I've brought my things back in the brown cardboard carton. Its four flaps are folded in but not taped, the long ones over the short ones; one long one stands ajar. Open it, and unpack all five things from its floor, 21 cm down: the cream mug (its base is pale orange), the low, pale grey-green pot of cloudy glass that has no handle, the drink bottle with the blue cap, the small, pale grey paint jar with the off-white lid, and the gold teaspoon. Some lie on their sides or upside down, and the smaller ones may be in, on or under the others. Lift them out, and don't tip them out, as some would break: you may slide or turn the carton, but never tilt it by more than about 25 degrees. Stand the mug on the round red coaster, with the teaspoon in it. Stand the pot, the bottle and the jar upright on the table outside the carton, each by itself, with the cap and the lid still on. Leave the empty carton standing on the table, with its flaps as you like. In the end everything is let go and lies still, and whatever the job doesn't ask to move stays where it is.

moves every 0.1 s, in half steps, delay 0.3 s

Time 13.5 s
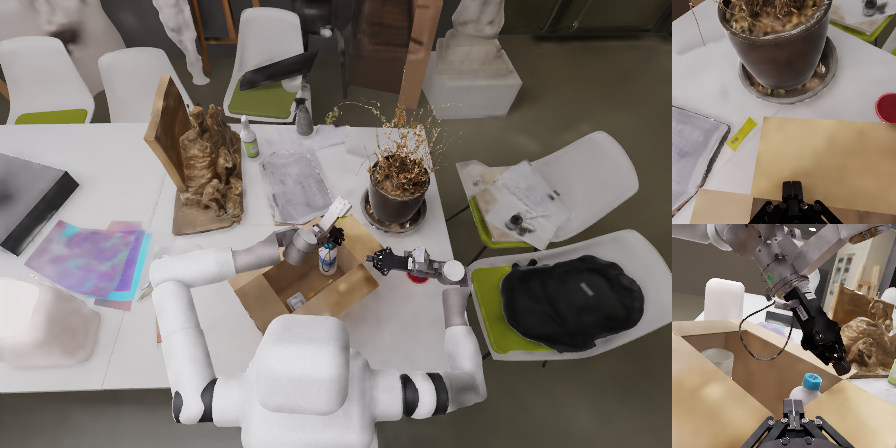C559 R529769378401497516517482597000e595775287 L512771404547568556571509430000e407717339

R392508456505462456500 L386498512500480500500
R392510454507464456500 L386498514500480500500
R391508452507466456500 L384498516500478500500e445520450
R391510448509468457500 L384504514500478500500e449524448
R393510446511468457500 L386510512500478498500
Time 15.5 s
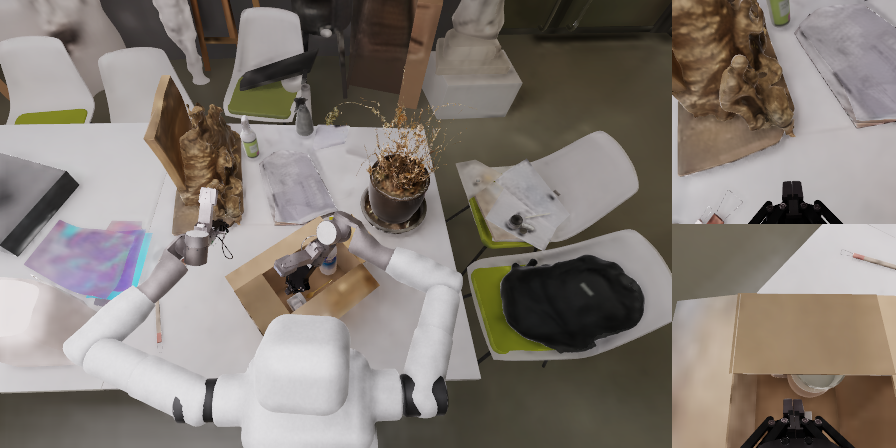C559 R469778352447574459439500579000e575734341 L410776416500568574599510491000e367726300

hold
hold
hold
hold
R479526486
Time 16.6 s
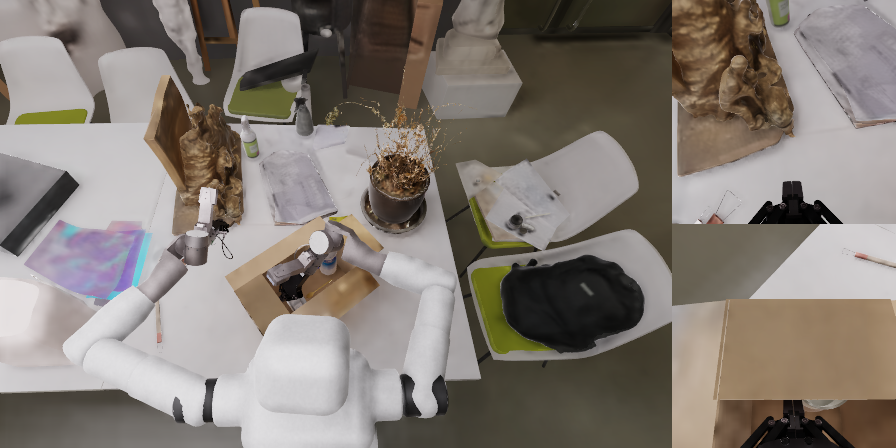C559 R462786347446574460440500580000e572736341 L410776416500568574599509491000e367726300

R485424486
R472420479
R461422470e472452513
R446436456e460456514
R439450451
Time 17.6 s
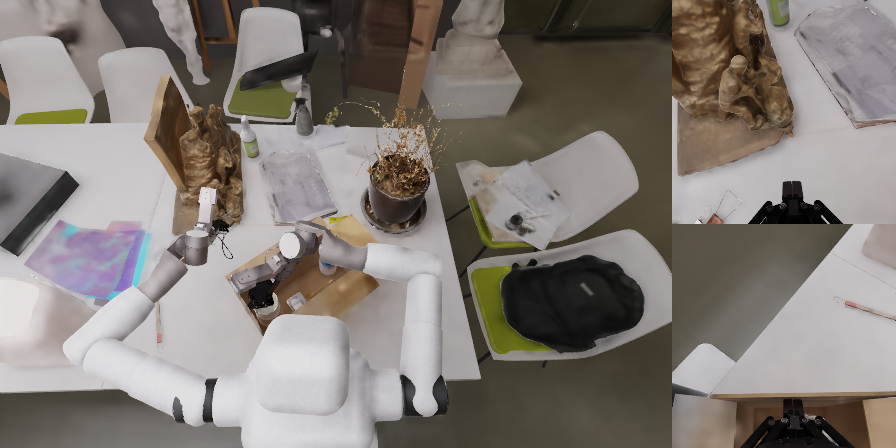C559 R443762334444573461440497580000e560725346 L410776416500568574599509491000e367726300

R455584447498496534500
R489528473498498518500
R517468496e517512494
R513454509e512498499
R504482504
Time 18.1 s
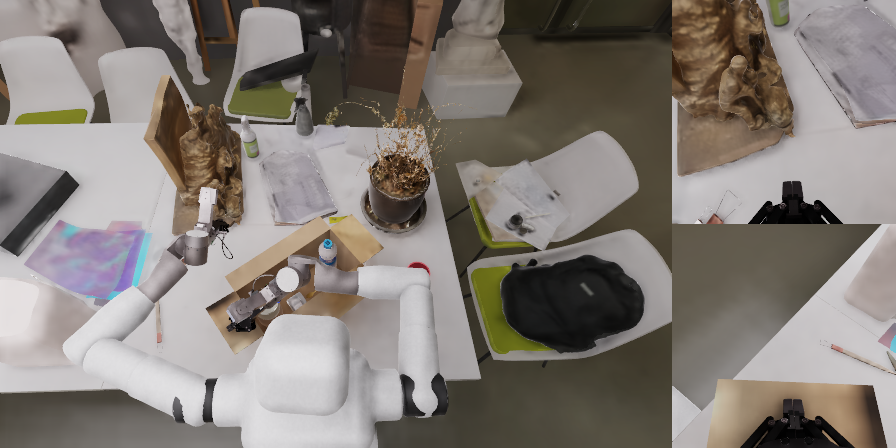C559 R429775323427557462442479579000e558742343 L410776416500568574599509491000e367726300

R500500496
R500500496
R500500496
R500500496
hold
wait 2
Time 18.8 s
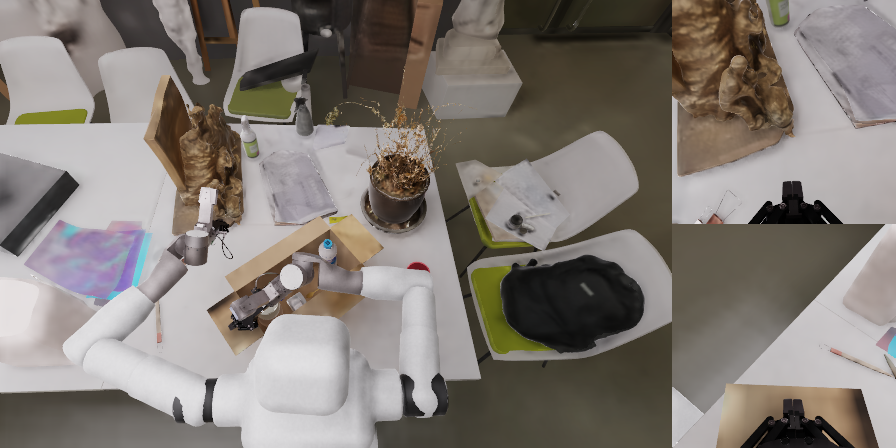C559 R431770323427556461442479579000e560742343 L410776416500568574599509491000e367726300

R533498528506498483522
R566494557512494467522
R577502585518496462517
R576520583521498458500
R571548572521498458500
R561564565520496460500
R562576559519496458500
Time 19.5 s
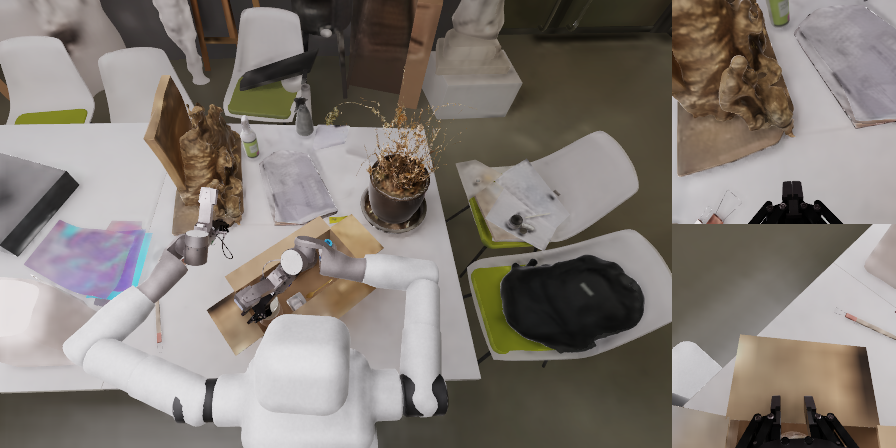C559 R442771331440571462435486575022e561732345 L410776416500568574599509491000e367726300

R562574557519496458500
R537542534511498475500
R509512513505500492500e492480501
R500498504e498484500
R502498504
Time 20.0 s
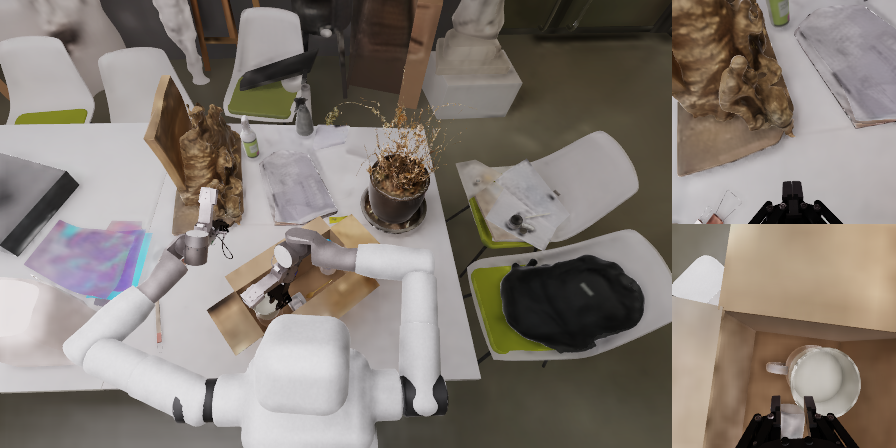C559 R460788346474593475430500571022e556720347 L410776416500568574599509491000e367726300

hold
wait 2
R489526493
R480552484
R482562480
R486556484
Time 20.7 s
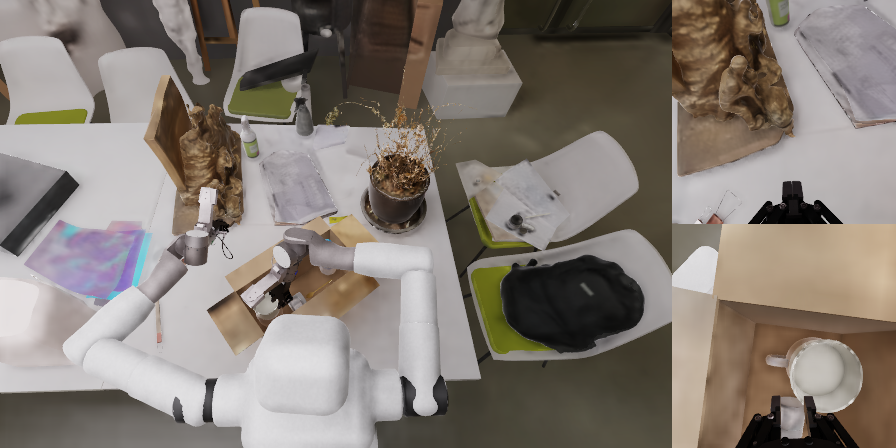C559 R460789347476594476430500571022e554718347 L410776416500568574599509491000e367726300

R491540489
R495526491e490500501
R498512498498502500479e494492499
R502504502500500500479
R500500504502500500489
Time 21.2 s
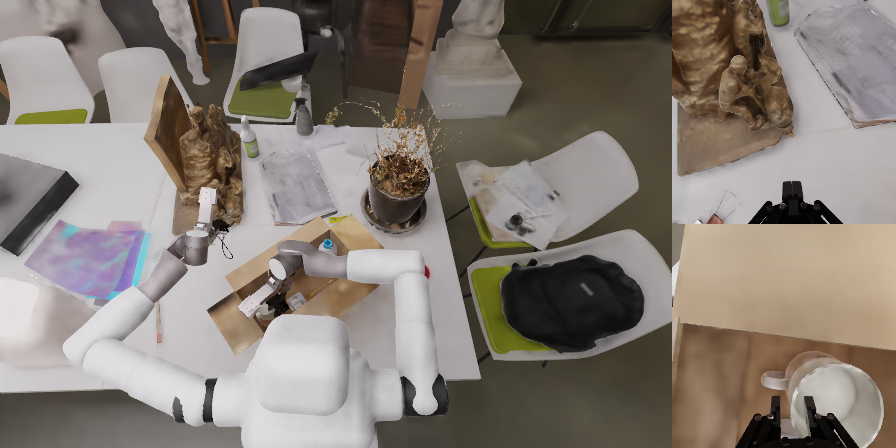C559 R456801344476594476430500571022e551723347 L410776416500568574599509491000e367726300

hold
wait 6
R502476500
R504450500
R522420502502494500496
R542408507506486501496
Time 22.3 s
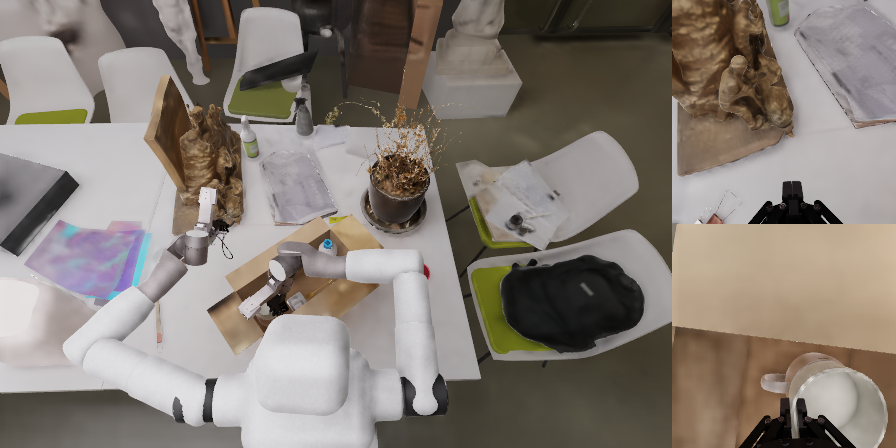C559 R456802344476594476430500571005e550722347 L410776416500568574599509491000e367726300

R556402506510484505496
R564402503511484507496
R570406500513484509496e586426469
R573408498513484513496e591426460
R585424491513482511496
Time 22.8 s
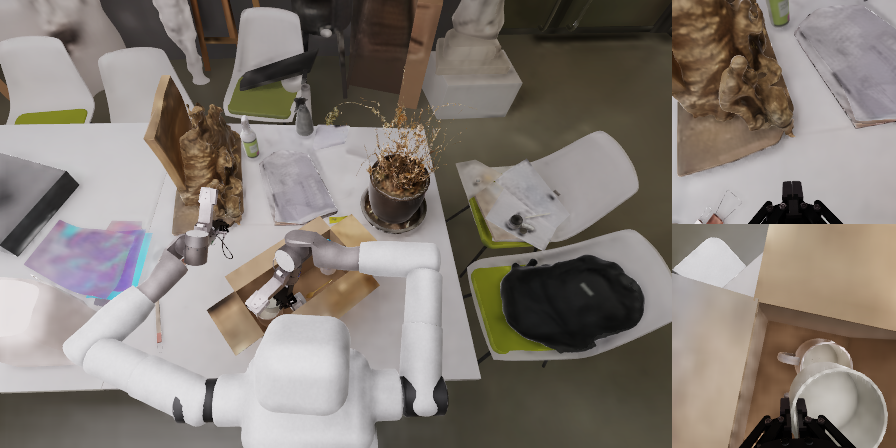C559 R465782344477595478424497564005e560711345 L410776416500568574599509491000e367726300

R594440482511480511496
R600466469509476513496
R604484465507474513496
R607496459503472510496e603508419
R607498459501472512496e596512412
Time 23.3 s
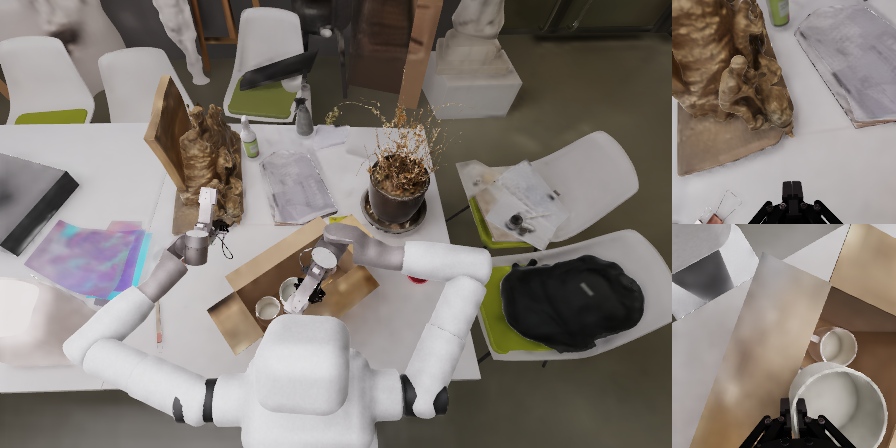C559 R486764340471594482414483549005e584700334 L410776416500568574599509491000e367726300

R607502459500470514496
R605506457500466516496
R596520452498464516496
R590534451496466516496
R580556464497476510496
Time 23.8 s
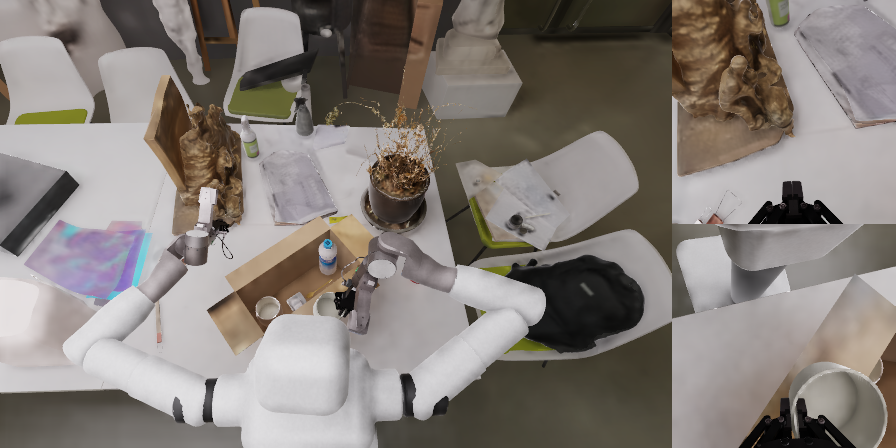C559 R513764330467591476406472521005e608705315 L410776416500568574599509491000e367726300

R573574480498486502496
R563586495496496496496
R557592510497504494496
R559588527497512490496
R563584535496516485496
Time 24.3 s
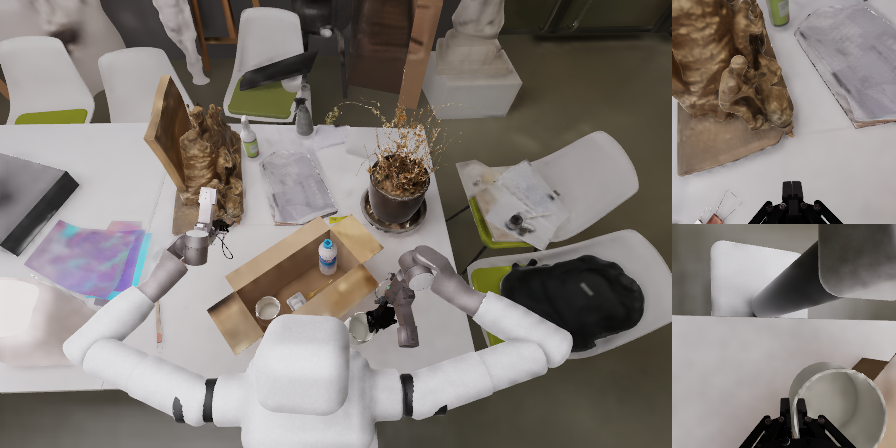C559 R534777322468589467406466499005e618712297 L410776416500568574599509491000e367726300

R566578543494520481496e494496521
R569574548492520477496e488492533
R577568553495520471496
R579566551493522471496
R567566535493520475496
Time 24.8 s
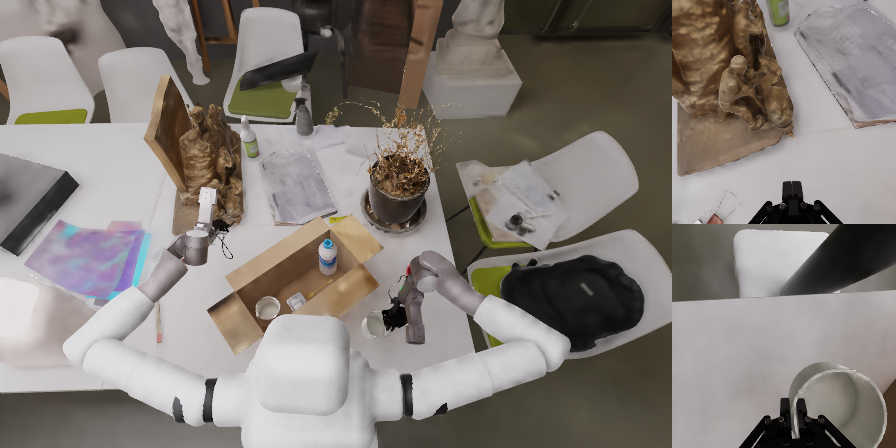C559 R550798331476592469403478511005e618715297 L410776416500568574599509491000e367726300

R554566526494516479496
R525564509495506489496
R510560501
R501544494
R503530494
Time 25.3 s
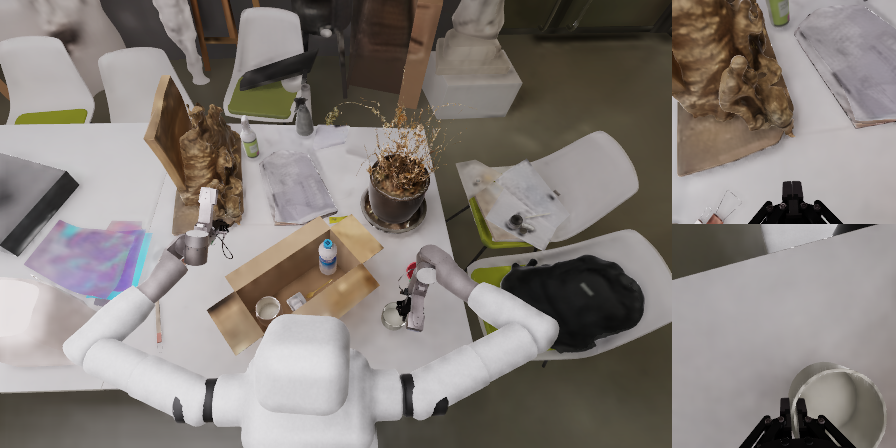C559 R566814341490594468404499526005e615715306 L410776416500568574599509491000e367726300

R500514496
R500506498
hold
hold
hold
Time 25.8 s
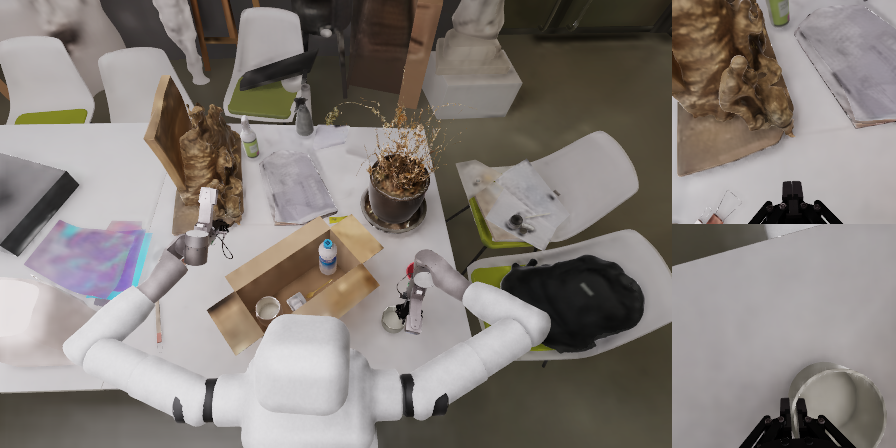C559 R566822341491594467404500526005e613718310 L410776416500568574599509491000e367726300

R500500500500502500518 L545494489504502496540
R500500500500502500518 L591488476507506495540
R501476506500500502514 L620488467507510495535
R505454513 L616488466507510495515
R506420523 L616488466507510493500
R505398525 L615486464507508495500e524534535
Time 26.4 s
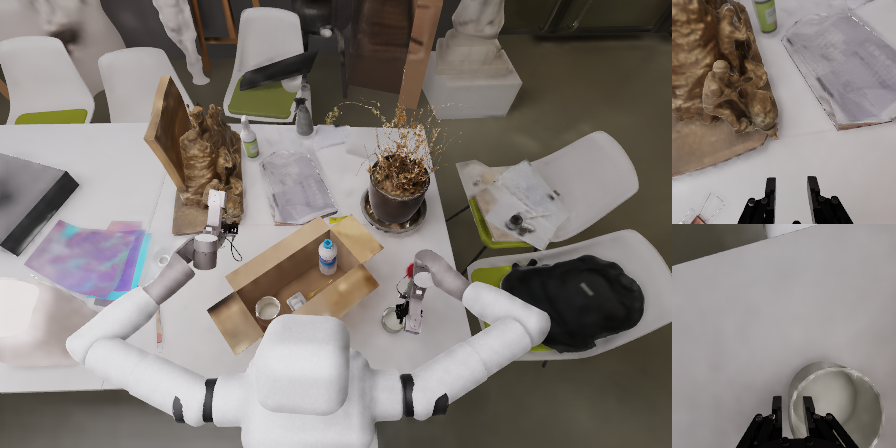C559 R566822341491594467404500527021e613717310 L421774414503565576599508489035e368727302

R502432520 L615486462507508495500e532540542
R501476512 L619488461507510493500
L615494460507510495500
Re495486506 L615500460507508495500
Re495484506 L615506456505508494500
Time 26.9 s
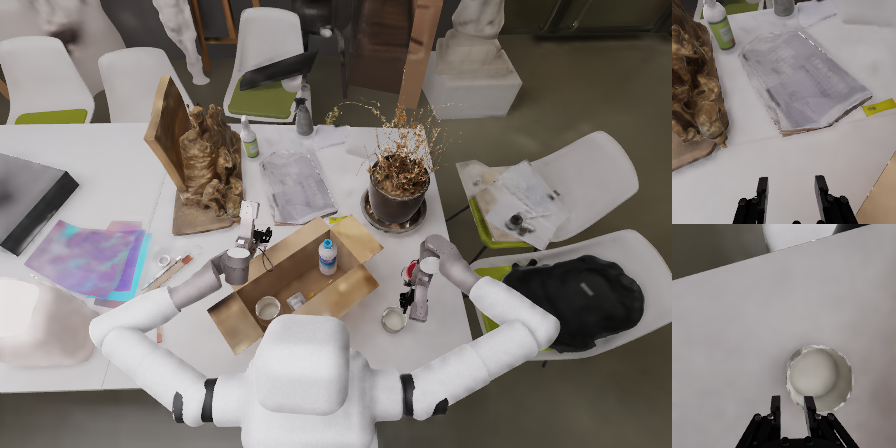C559 R567806345491594467404500527022e614712307 L449770405511560580599504484044e375733312

L616506454504510496500
L612510454504510496500
L610516452504508496500
L606530447504508496500
L602538449506506497500
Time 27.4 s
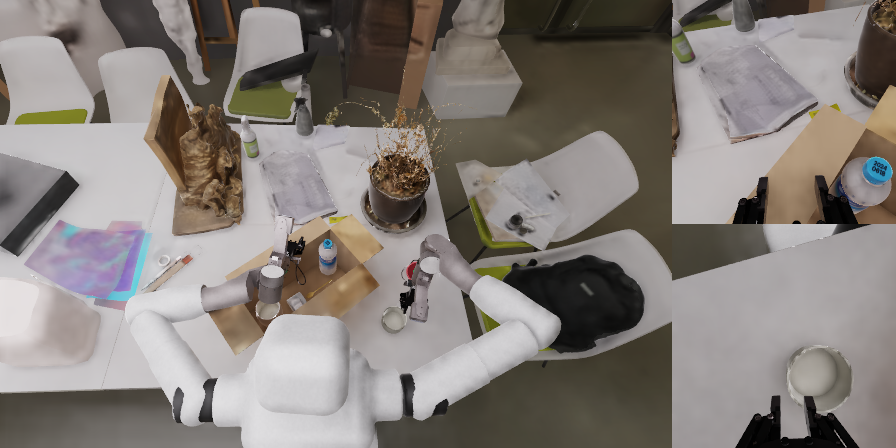C559 R567805345491594467404500527022e614711307 L476769396518554582597502478044e389737325

L553524474506504503500e571390552
L510502499507504509500
L493500507
L498502504
hold
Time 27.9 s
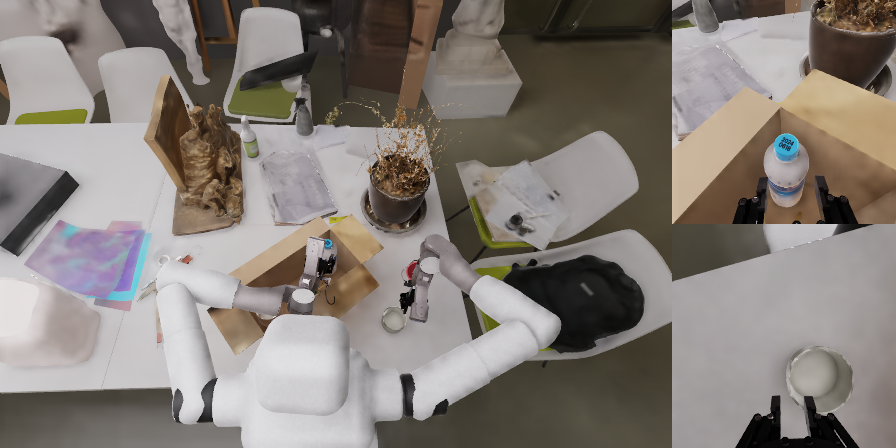C559 R567806345491594467404500527022e614711307 L498775385524550583596499473044e407725339

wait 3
L507516527
L516532554
L512538560
L510534553
L508524537
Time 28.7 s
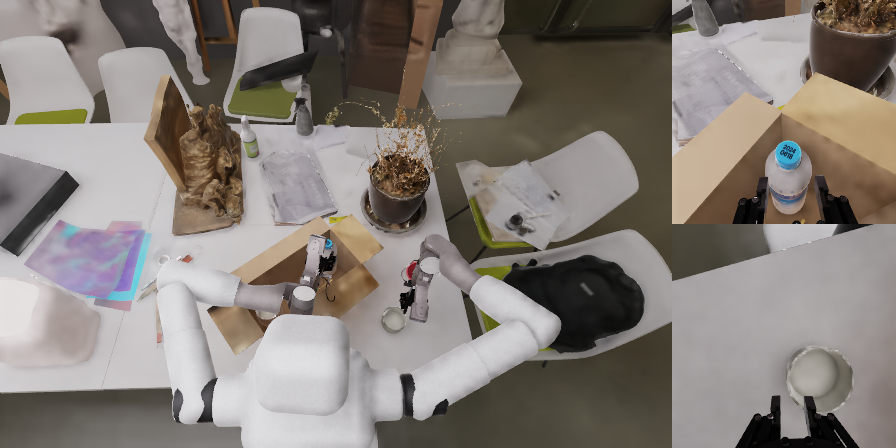C559 R567806345491594467404500527022e614711307 L499777389524550583596500472044e407725339

L504516523
L501508508500498500460e510490503
L500504502500498500460e508488503
L502500502500500500470
L500500502500500500472
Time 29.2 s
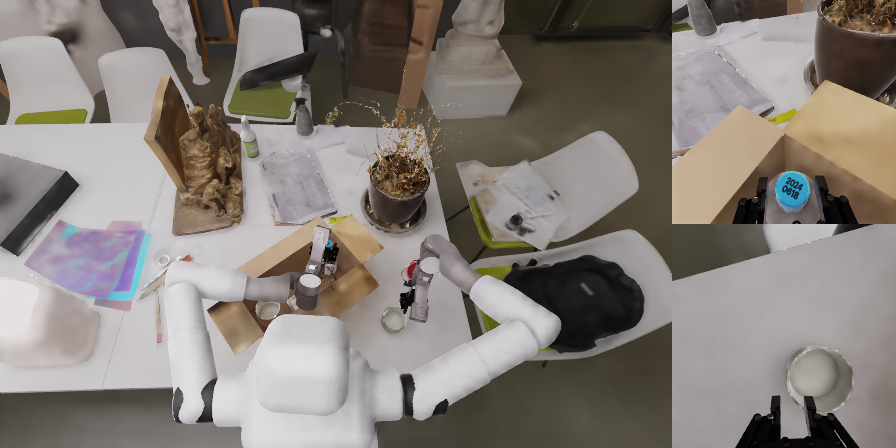C559 R567806345491594467404500527022e614711307 L501782399523550583596500473044e411727340

L500500500500500500472
L500500500500500500472
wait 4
L500472500
L498446498
L499406492500506496490
L498388482497510494490
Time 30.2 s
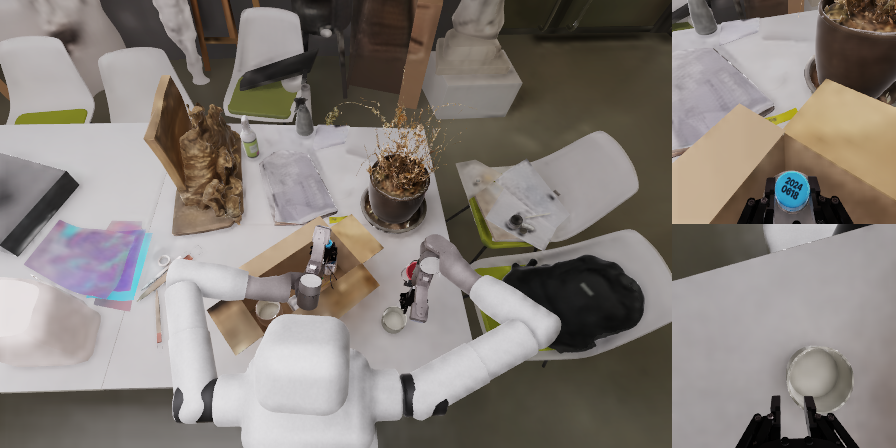C559 R567806345491594467404500527022e614711307 L501783399523551583596501473030e411725340

L494372481499510494490
L494368481501510494490
L493368487503508492490
L492366495505508492490
L485370504509508491490
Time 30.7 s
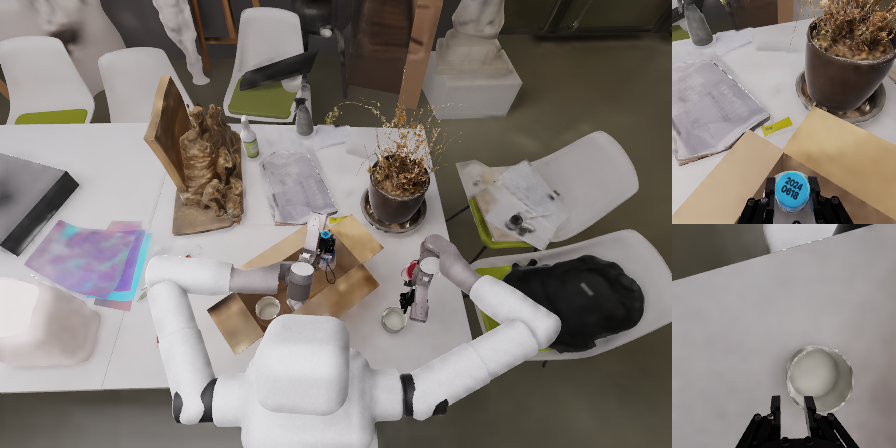C559 R567806345491594467404500527022e614711307 L500760395528553580595497468030e404714337

L477372512511508489490
L449400529512508497490
L426422548514508502490
L403458562510506505490
L392482565507504507490e437538451
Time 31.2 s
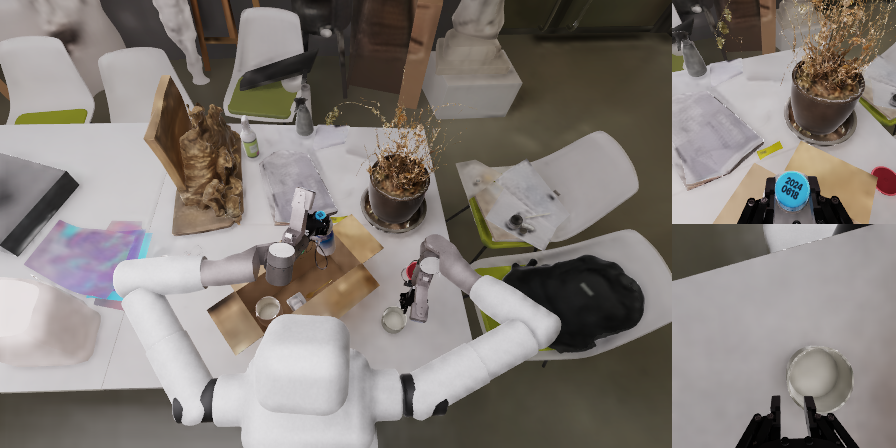C559 R567806345491594467404500527022e614711307 L496731395538547579591494460030e393705329

L388506564503504508490e443548452
L393522559499506506490
L400550548496506504490
L407574538494506503490
L419602525490504501490
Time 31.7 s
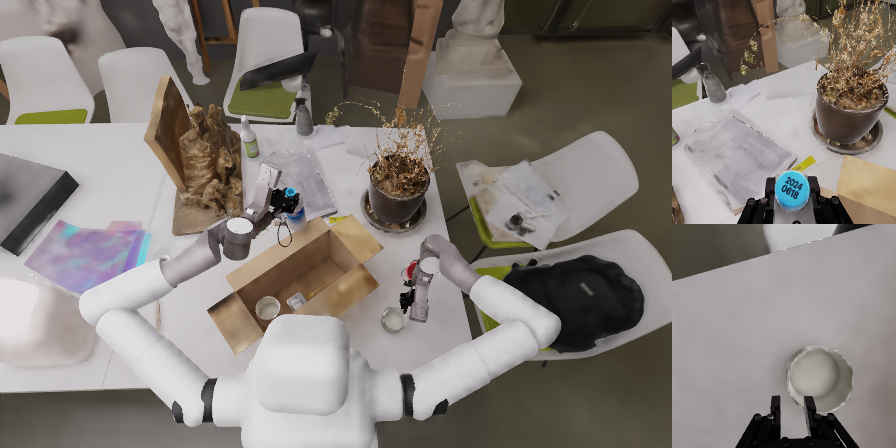C559 R567806345491594467404500527022e614711307 L473724409542544579588503452030e378709317

L425608522488502499490
L436614517490500499490
L438614517494498499490e486546478
L444618514e490550481
L446618514494494497490
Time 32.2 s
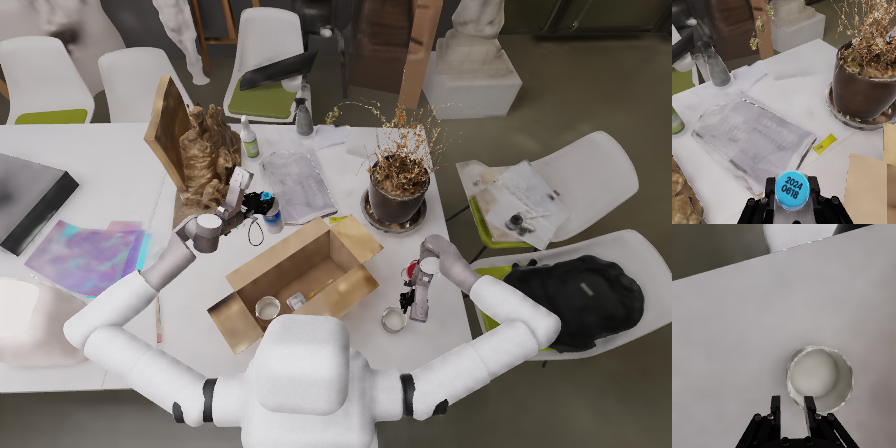C559 R567806345491594467404500527022e614711307 L454743417546548575585502447030e371717307

L455612511496494500490
L463606508
L477592504
L490578501
L500552498e504526502
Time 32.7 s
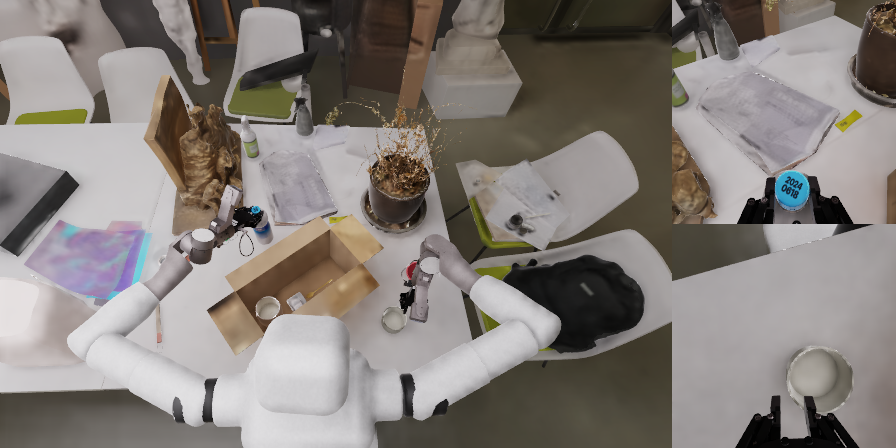C559 R567806345491594467404500527022e614711307 L442767421545549575586501448030e369726304

L500536496e502522500
L500514498
L500504500
hold
hold
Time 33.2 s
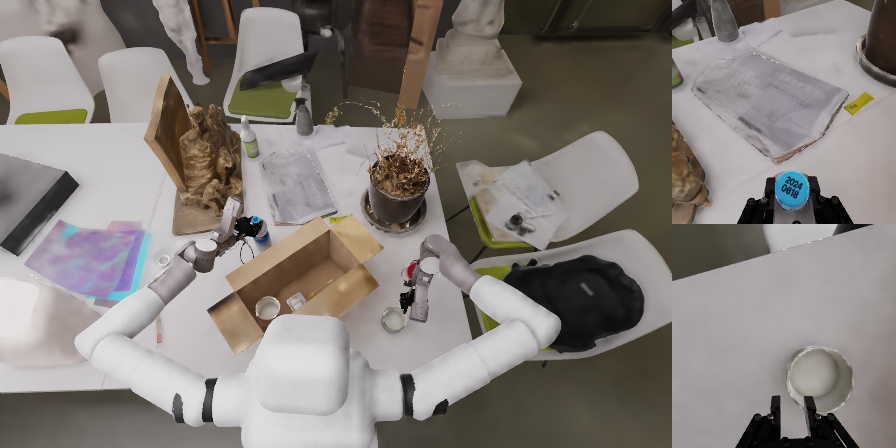C559 R567806345491594467404500527022e614711307 L440784421544550574586501449030e370731304

hold
R457480491503506510500 L500500502500498498518
R414460481506514521500 L500500500500498498518
R398442473506516523500 L492492485500500500515
R405436470504516521500 L485482472
R411428468502516516500 L474464457
R415424465500516514500 L470452446
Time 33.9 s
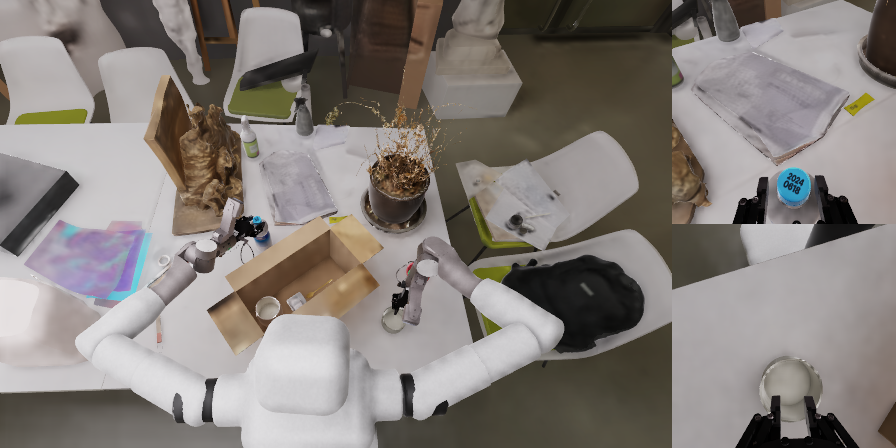C559 R556801342480593470406491533022e615710304 L439784421544550575586500449045e369731303

R419418469501518510500 L464444440
R420416475499520506500 L463440436
R416424493498522502500 L478462459
R411432508498524500500 L493484487
R401456521496528496500 L502500496
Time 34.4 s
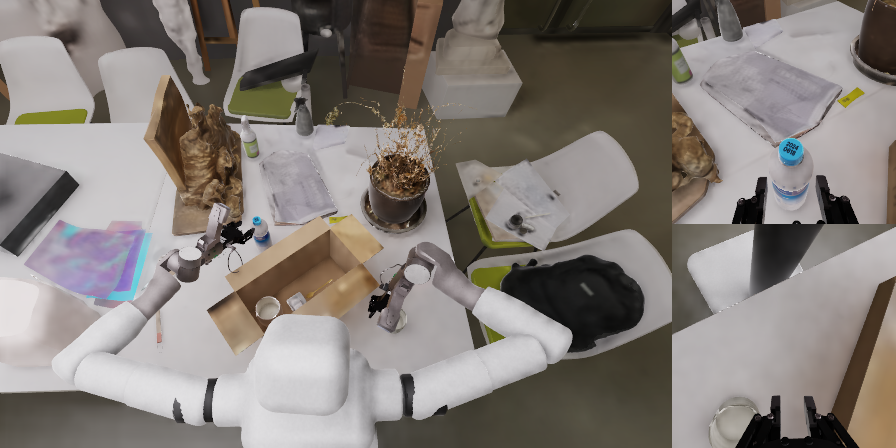C559 R536784334465590474414480547022e617709299 L433775411544550574586500449046e364727292

R394474529495530493500
R392490533495530491500
R390500530495530491500
R389504526493530491500e410490587
R387502526493532491500e406506584
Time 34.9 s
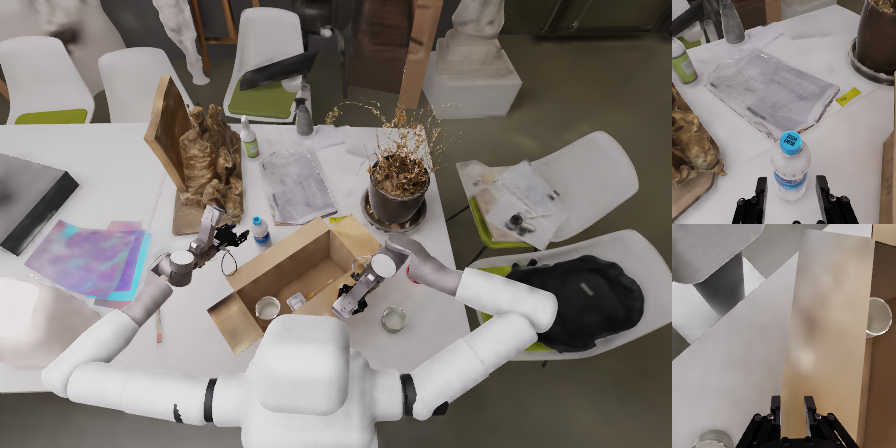C559 R509770337460590481431484570022e606697313 L430771406544550575586500449046e363724285

R383512523491530493500
R387524522491528493500
R400552515491526491500
R409572508491524491500
R422590494489522491500e414582549
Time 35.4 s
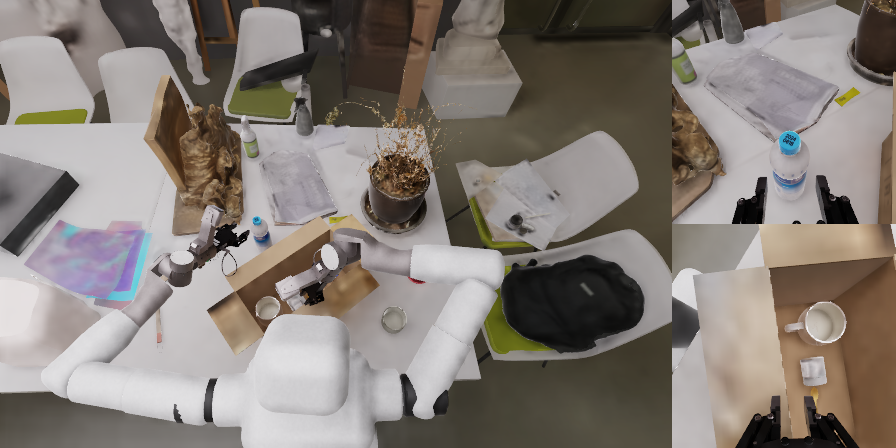C559 R483770345462591487451492587022e585693332 L430770405544550575586500449046e363724285

R431598484487520493500e423594540
R441606471485518494500
R449610468487516493500
R472570477490508495500
R492526485494502497500
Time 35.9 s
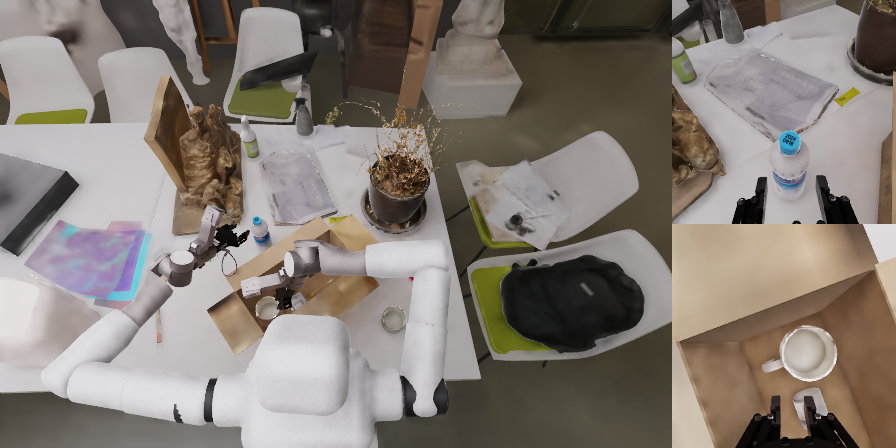C559 R460790347466593489473502596022e561707345 L430771405544550575586500449046e363724285

hold
hold
hold
R492530499
R484560496
